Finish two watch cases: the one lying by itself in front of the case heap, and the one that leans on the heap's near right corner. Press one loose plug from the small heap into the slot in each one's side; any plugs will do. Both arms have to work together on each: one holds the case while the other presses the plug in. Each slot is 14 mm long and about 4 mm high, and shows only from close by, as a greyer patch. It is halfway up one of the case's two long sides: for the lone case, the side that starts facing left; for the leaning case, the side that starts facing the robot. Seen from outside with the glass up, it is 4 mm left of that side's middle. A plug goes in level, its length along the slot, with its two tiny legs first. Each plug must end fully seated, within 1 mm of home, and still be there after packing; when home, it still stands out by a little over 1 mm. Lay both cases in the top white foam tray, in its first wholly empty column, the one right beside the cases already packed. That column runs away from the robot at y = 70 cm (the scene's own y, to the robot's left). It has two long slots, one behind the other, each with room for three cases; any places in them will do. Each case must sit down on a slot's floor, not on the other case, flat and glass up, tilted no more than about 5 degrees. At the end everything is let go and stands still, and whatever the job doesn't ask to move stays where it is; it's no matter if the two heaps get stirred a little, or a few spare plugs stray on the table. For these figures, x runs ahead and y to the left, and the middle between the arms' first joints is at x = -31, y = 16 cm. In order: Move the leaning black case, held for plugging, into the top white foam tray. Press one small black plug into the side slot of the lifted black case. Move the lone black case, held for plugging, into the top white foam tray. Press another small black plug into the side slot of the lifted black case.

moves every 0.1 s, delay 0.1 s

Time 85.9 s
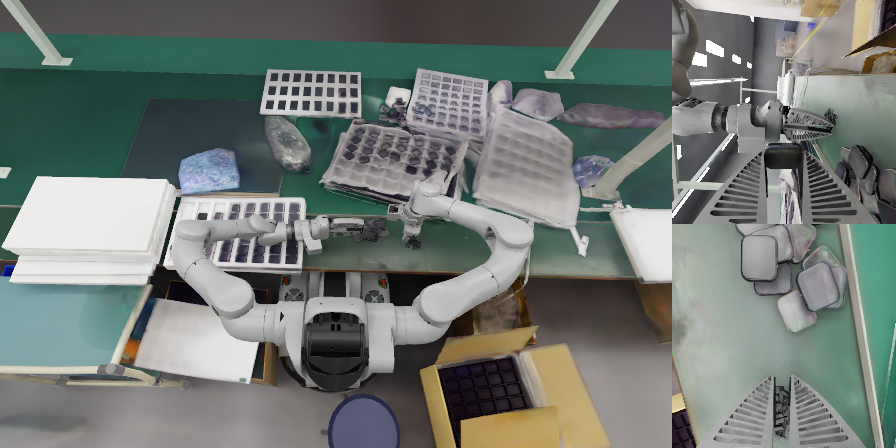C562 R569827405499600501522500598016e614720342 L525795402599505512496599489042e400723361

R501504495 L495496504494495496500
R501503496 L497498503496497498500
R501503496 L498499501
R501502498
Re499496502
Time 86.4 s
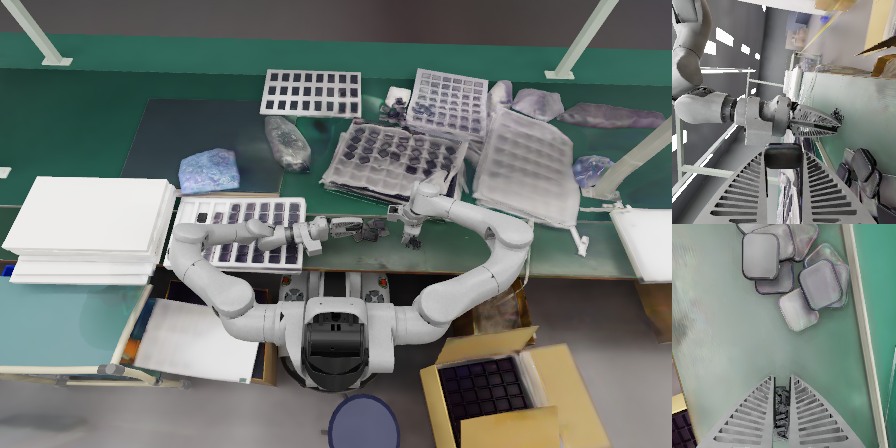C562 R569828404499600500522500598016e614721342 L524793402599502517500599483042e398724360

hold
R498494507
R498495506
R499495505
R499497503
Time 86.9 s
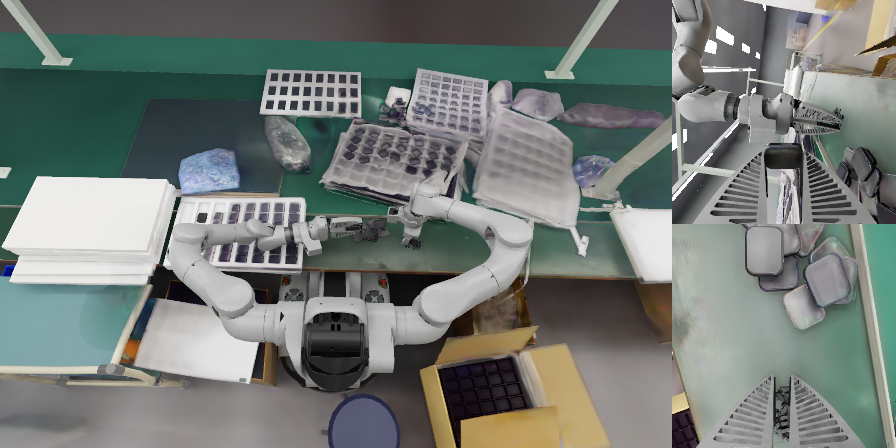C562 R570829403499600499523501597016e614720342 L524793402599502517501599483042e398724360

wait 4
R500501499
R500502499
R500503499
R500504498
R500505498
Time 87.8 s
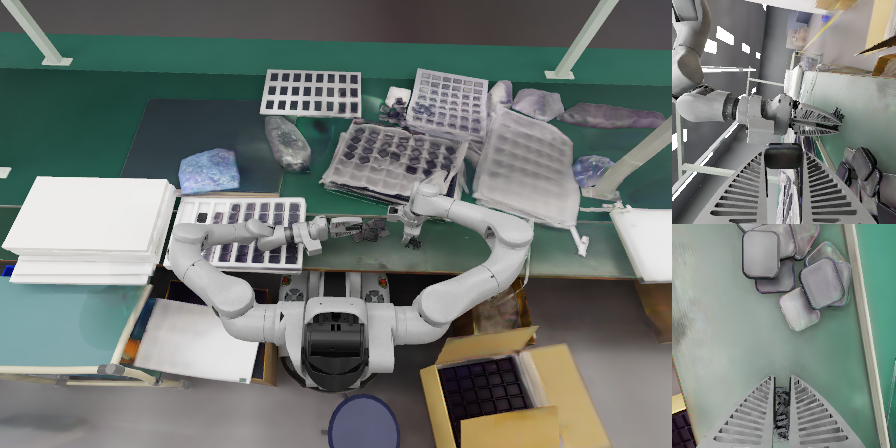C562 R569828404499600500522500598016e614720342 L524793403599502517501598483042e398724360

R500506497
R501506496
R501507495
R501507496
R501507495
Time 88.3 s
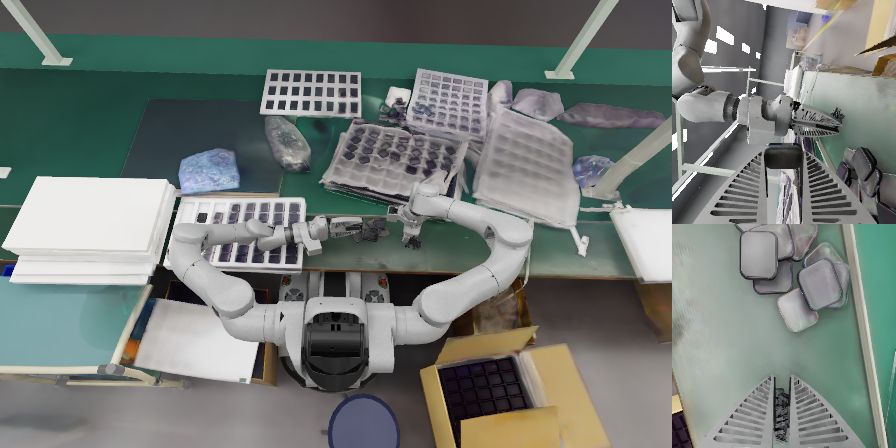C562 R569829404499600501522499598016e614720342 L524793403599502517501598483042e398724360

R501506495
R500506495
R500506495
R500506495
R501505496
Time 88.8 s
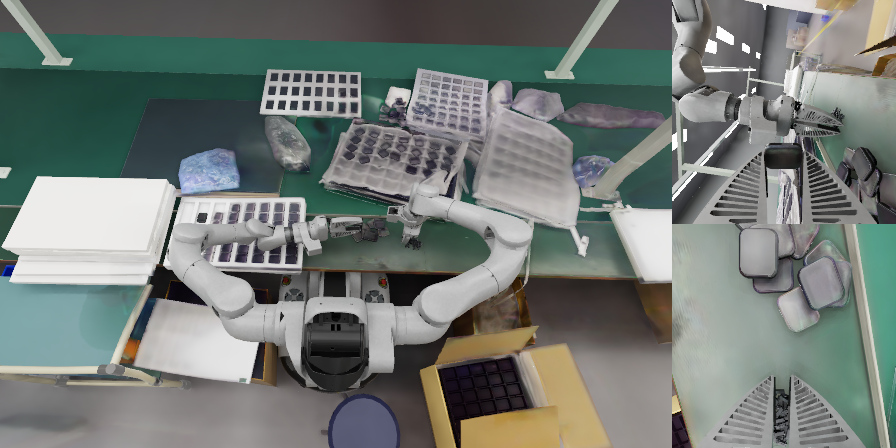C562 R569830404499600501522499598016e614720342 L524793403599502517501598483042e398724360

R501505496
R501505496
R501505496
R500503497
R500502498
R500502498
R500502498
R500502498
R500502498
R500502498
R500502498
R500502498
R500502498
R500502498
R500499498
R500496498
R500496497
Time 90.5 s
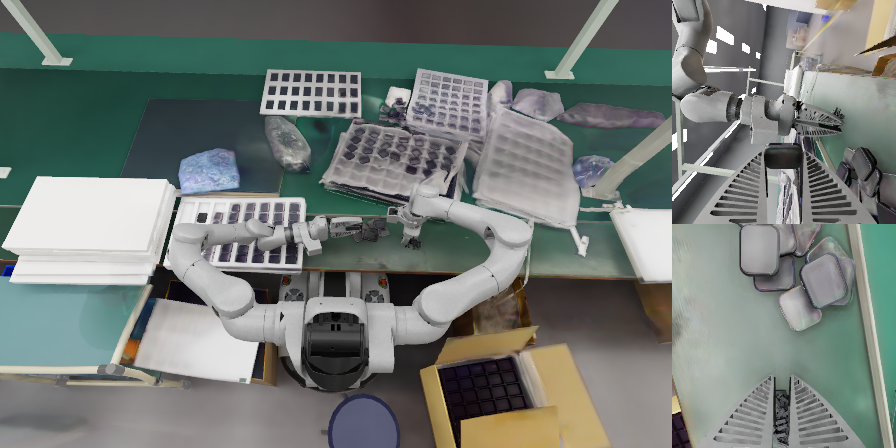C562 R569830403499600500522500598016e614721342 L524793403599502517501598483042e398724360

R501496497
R502497500
R502499501
R502500502
R502501502
R501502501
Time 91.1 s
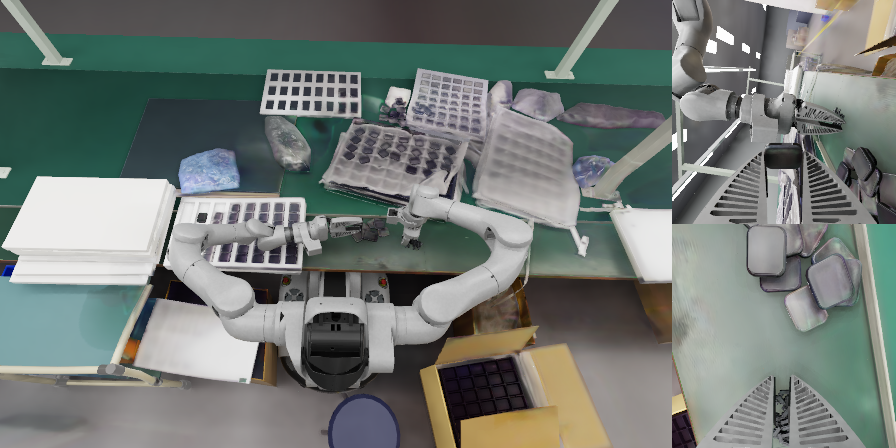C562 R569830402499600500522501598016e614720342 L524793403599502517501598483042e398724360

R501503500
R501502499
R501502499
R501502499
R501502499
R501502499
R501502499
R501502499
R501502499
R501502499
R501502499
R501502499
R501502499
R501502499
R501501499
R501500499
R501500499499500499494
R501500499499500499494
hold
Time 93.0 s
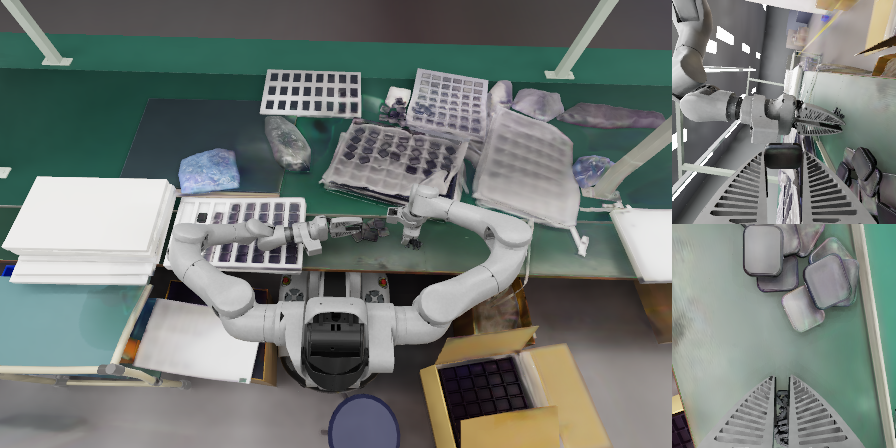C562 R569830403499600500522500598012e614721342 L524793403599502517501598483042e398724360

R502500499
R502500499
R502500499
R502500499
R503499499
R503500499
R503500499
R504500499
R504500499
R504501499
R504502499
R504501499
R504501499
R504501499
R504501499
R504501499
R504501499
R504501499
R504501499
R504501499
R504501499
R504501499
R504501499
R504501499
R504498499500500500506
R504495499500500500506
R505496499500500499505
R505496501
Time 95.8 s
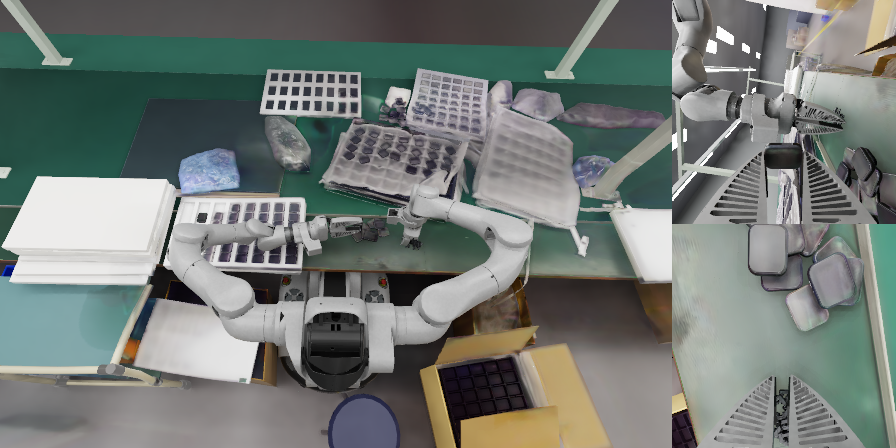C562 R569830402499600499521501598014e614720342 L524793403599502517501598483042e398724360

R504498502
R503499502
R503500502
R503501502
R503502502
R502503502
R502503501
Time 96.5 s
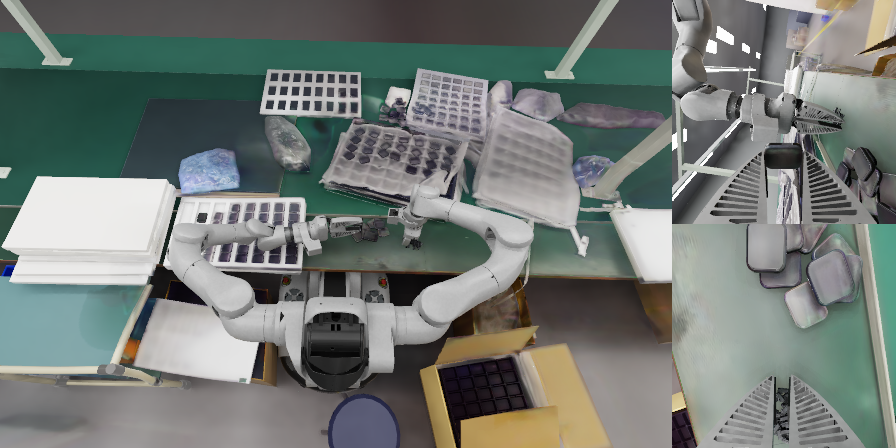C562 R570830402500600499521501598015e615720341 L524793403599502517501598483042e398724360

R501502499
R501502499
R501502499
R501502499
R501502499
R501502499
R501502499
R501502499
R501502499
R501502499
R501502499
R501502499
R501499499
R501496499
R500496499
R500496501
R501497502
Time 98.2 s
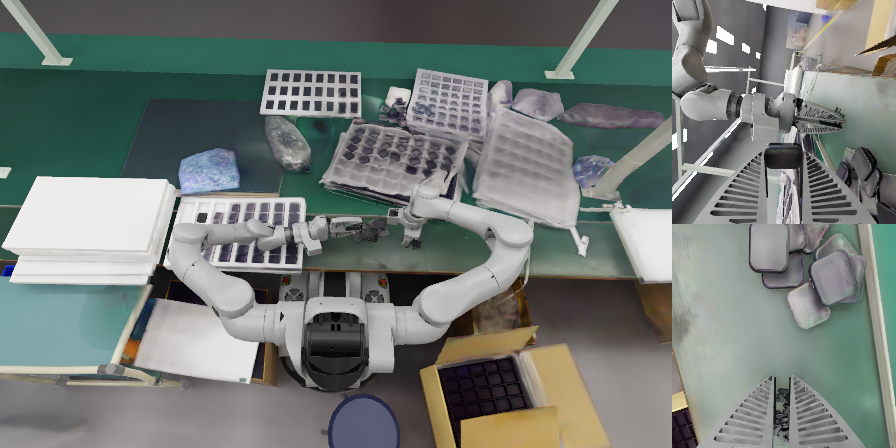C562 R570830402500600499521501598015e615720341 L524793403599502517501598483042e398724360

R501499503
R501500503
R501500502
R500501501
R500502501
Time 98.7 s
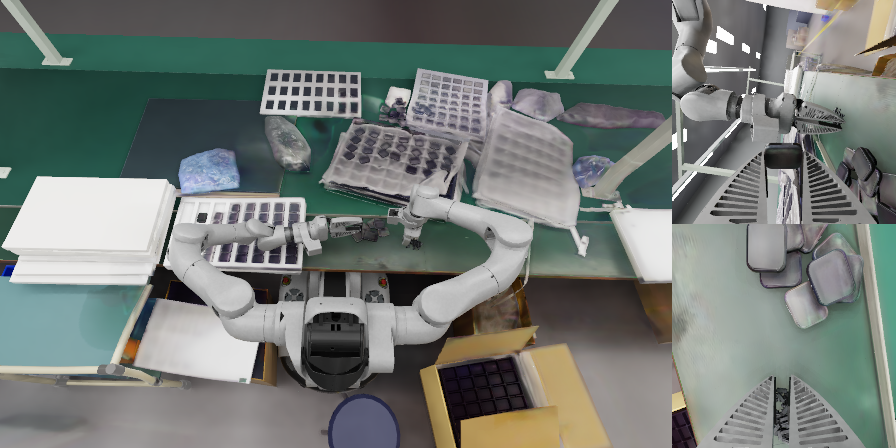C562 R570830402500600499521501598015e614720342 L524793403599502517501598483042e398724360

R500502500
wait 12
R500499500
R500496500
R500496499
R499496499
R500497501
R501499502
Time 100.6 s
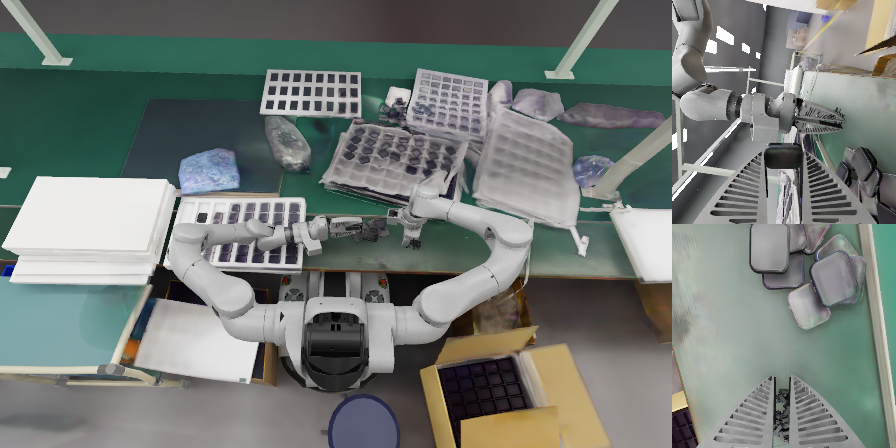C562 R570830402500600499521501598015e614720342 L524793403599502517501598483042e398724360

R500500502
R500500502
R501501502
R501502501
R500502501
R500502500
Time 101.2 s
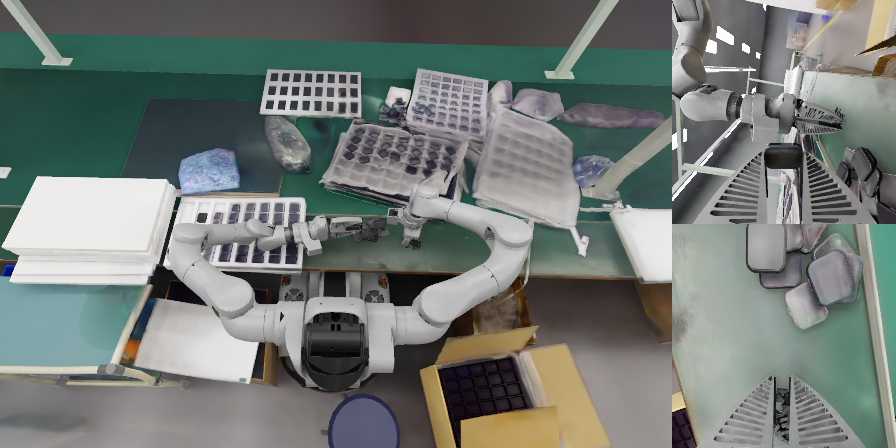C562 R570830402500600499521501598015e614720342 L524793403599502517501598483042e398724360

R500502500
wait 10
R500501500
R500500500
R500500500500500500495
R500500500500500500495
hold
hold
hold
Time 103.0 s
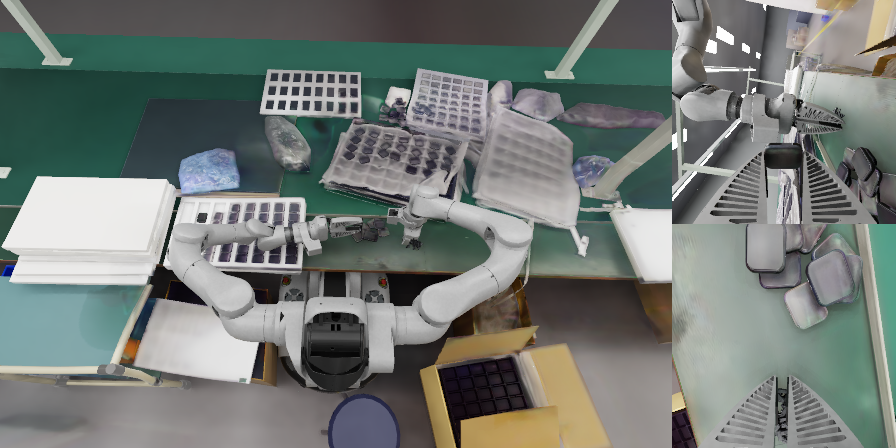C562 R570830402500600499522501598010e614720342 L524793403599502517501598483042e398724360

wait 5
R501500500
R501501500
hold
R501502500
hold
hold
hold
hold
R501498500500500500506
R501495500500500500506
R501496501500506500505
R501496504501512500500
R502500503501509499500
R503505497499503499500
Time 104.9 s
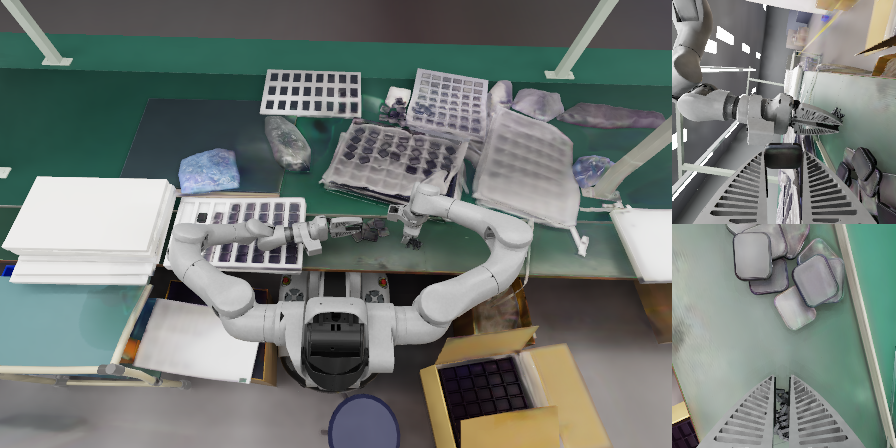C562 R570829403499600500530500595015e614721342 L524793403599502517501598483042e398724360

R501504498
R501504499
R500504499
R500504500
R500502500
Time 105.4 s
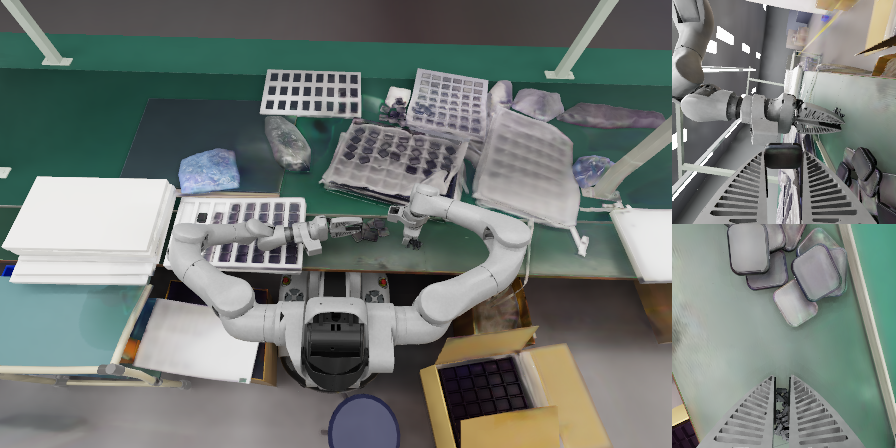C562 R570830403500600499531501595015e614722343 L524793403599502517501598483042e398724360

Re500495501
Re500495501
R500500500
R500500500
hold
